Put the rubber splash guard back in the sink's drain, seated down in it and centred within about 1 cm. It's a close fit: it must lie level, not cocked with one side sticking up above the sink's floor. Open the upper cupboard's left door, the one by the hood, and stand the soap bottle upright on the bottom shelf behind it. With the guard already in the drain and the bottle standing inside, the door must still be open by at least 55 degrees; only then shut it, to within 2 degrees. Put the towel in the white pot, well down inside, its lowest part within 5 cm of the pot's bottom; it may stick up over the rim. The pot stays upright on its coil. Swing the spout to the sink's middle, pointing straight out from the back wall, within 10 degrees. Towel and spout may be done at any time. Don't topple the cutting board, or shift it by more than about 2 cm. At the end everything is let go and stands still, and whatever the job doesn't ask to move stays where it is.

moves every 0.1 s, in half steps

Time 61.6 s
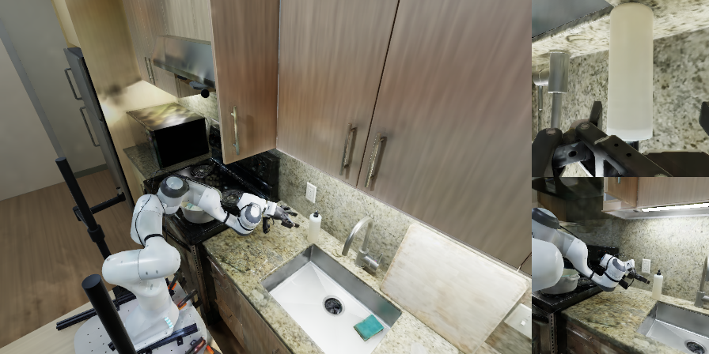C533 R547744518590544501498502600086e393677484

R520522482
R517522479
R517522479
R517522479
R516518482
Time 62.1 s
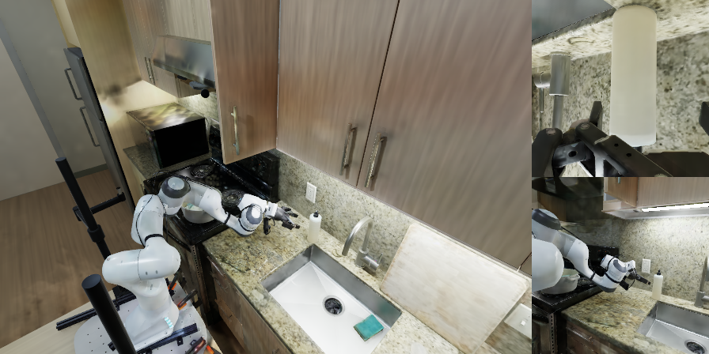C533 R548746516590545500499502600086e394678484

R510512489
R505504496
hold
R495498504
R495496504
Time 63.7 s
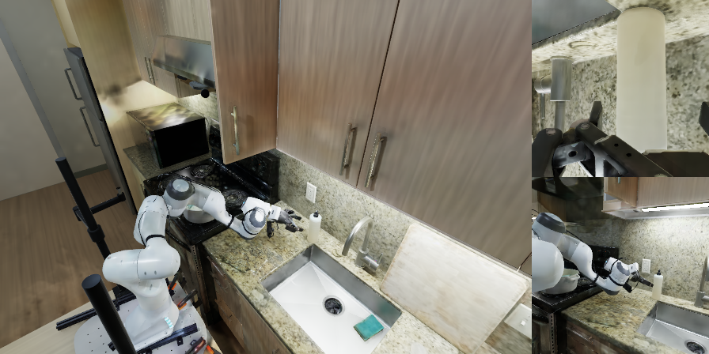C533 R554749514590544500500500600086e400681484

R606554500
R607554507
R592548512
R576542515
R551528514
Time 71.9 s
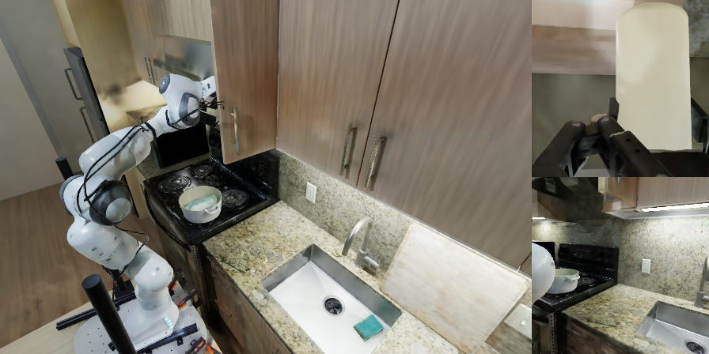C533 R470591533563544564428501570061e382611395

hold
hold
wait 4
R528496511501510502490
R555492523501518502490
R581488535501522502490
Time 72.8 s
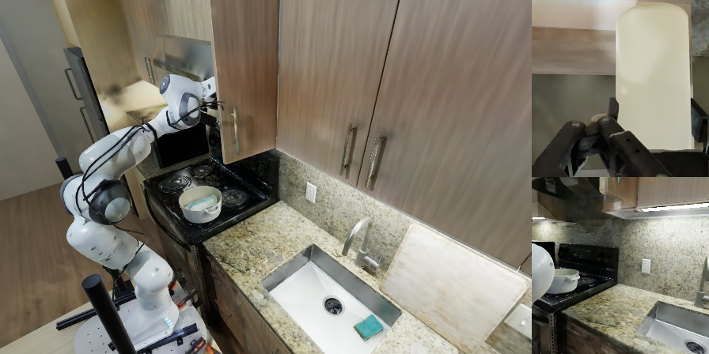C533 R473591532566544561432501573061e382611396

R595484550501524502490
R603484557501522502490
R604482561501522502490
R604484561501518502490
R603484562501516502490
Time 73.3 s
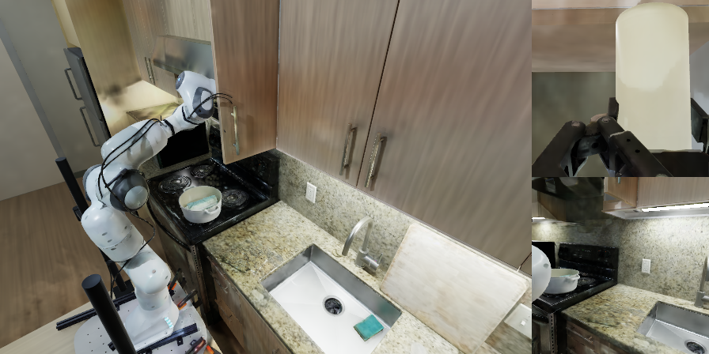C533 R490591539574544552442501582061e390610409

R601486563501514502490
R601488563501512502490
R594498562501510502490
R588506560501508502490
R563512548
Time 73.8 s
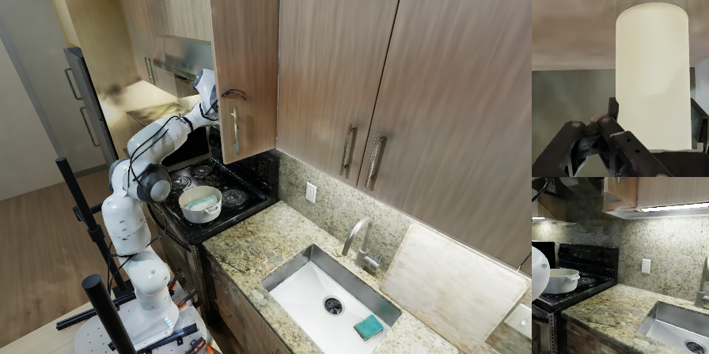C533 R506593546577544546448501586061e401613421

R539514535
R518508525
R506500517
R502500514
R502500514
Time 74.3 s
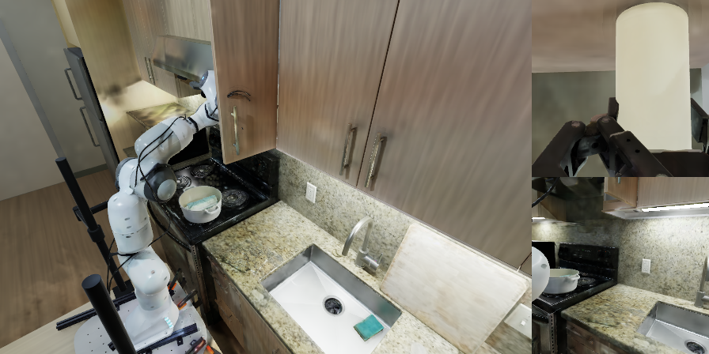C533 R510594548577544546449500586061e405614425

R502500514500500500527
R502500514500500500527
R502500514500500500527
R502504513498500501519
R502510508499500503511
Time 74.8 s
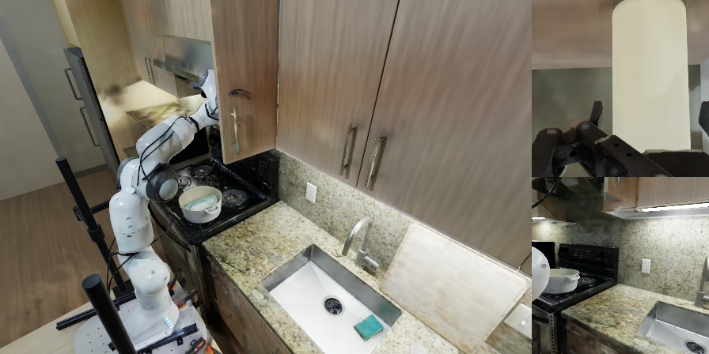C533 R510593549578543546449500586087e405614426

R500510504
R498508501
R496504500
R495502498
R496500497
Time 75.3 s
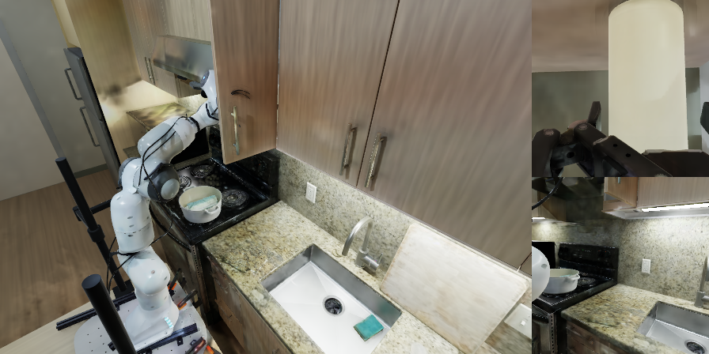C533 R510594550577544546449500586088e406615426

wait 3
R482498486
R467498478
R455496470
R460502472
R461506470
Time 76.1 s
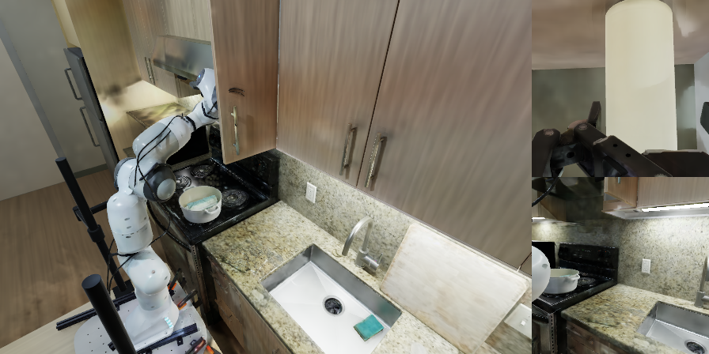C533 R506591549577544546449499586088e403614424

R467512472
R469514473
R471514476
R472512478
R472512478
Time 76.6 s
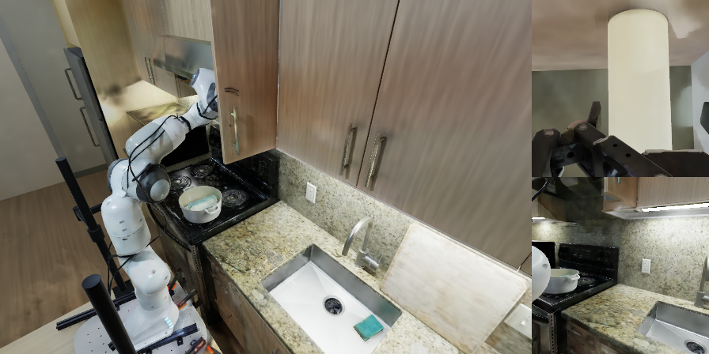C533 R502591546577544546449499586088e400612421

R474512479
R475512481
R482512484
R485512487
R489512490
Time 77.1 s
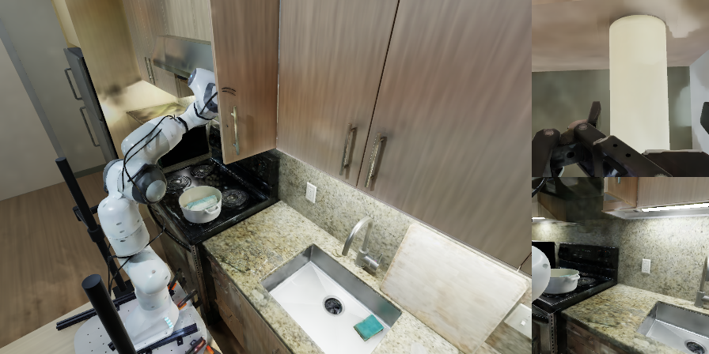C533 R500591544577544546449499586088e398612419

R489512492
R491512491
R492510493
R493506494
R496502497
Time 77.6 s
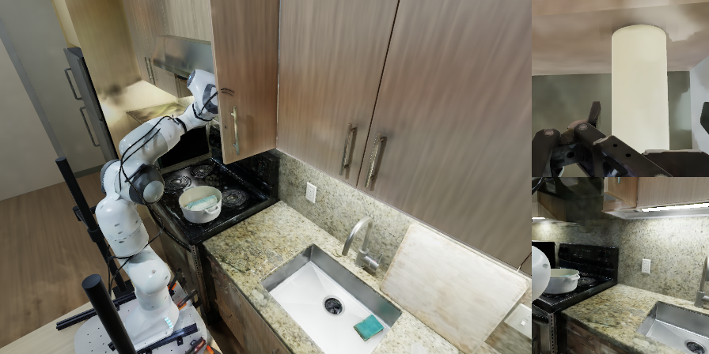C533 R499593543577545545449500586088e397611417

hold
hold
R503498505
R503496505
R504496505
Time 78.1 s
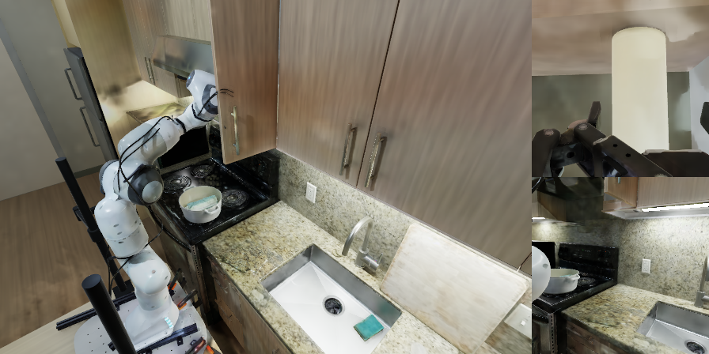C533 R498593543577545545449500586088e397611417

R504498503
R504498503
R504500503
R505500502
R477498493494492510492
R446496484487484519492
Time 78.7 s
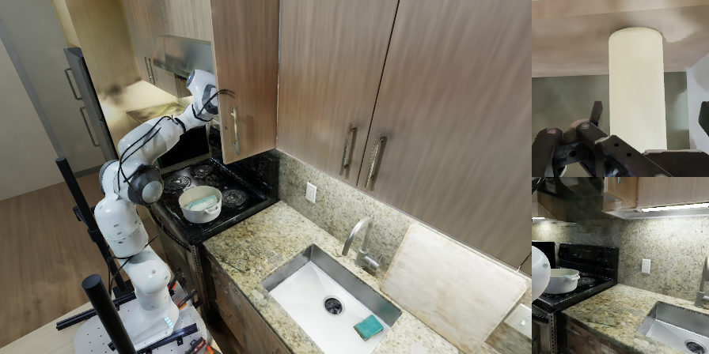C533 R497593543575546547447498585083e396611416

R422492471480478523487
R405486459476476525492
R395486457475474523487
R393490456475474523492
R399496455475472521487
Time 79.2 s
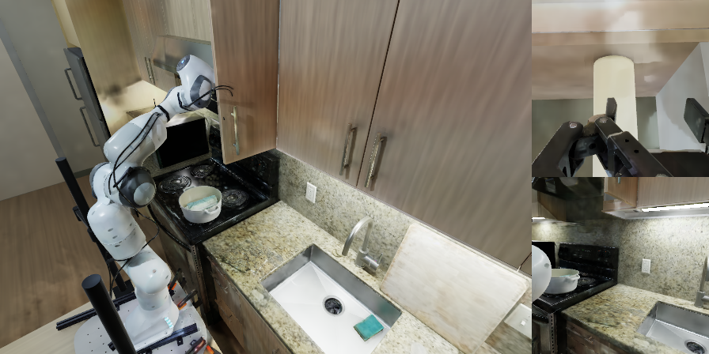C533 R481592537560562551436498577063e392611412

R403500453475472518492
R406502452477470517488
R405502450478470515493
R405504445478468515487
R405504441479468512492
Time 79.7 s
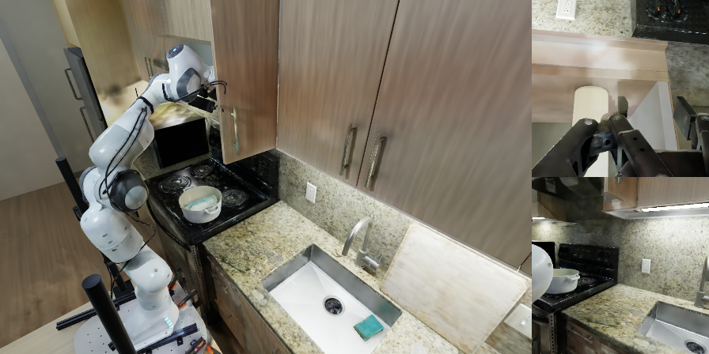C533 R465592529544573552425499566044e388610406

R408506437481468511486
R409510435482468509492
R412516431484466508486
R413522429486466507492
R417526422486466504485
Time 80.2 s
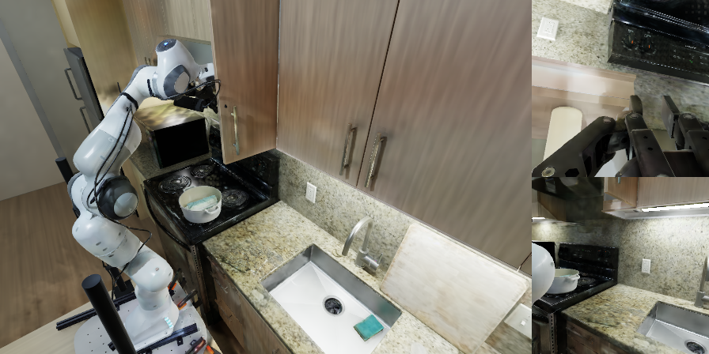C533 R450592519531579553414499551023e384611398

R418530417486466504491
R423536413490466502484
R428538408492466502491
R437544406494466501488
R444550400496466502495
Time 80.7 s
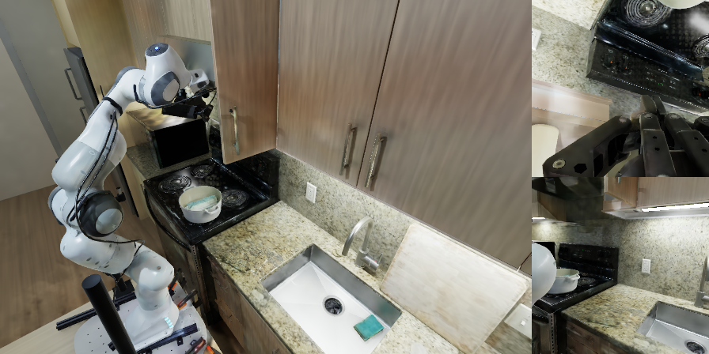C533 R439596505520581554406500535002e378614385

R455556400500468500500
R464560400502468499500
R478562402506470499500
R489562408510472498500
R503564414514476498500
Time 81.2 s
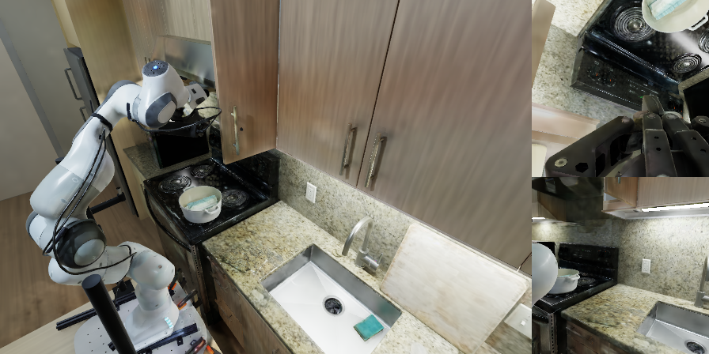C533 R437605488512580559402500521000e374621368

R513564421516478497500
R524564429518480496500
R529562435518482496500
R537560443518486496500
R541556447518488496500
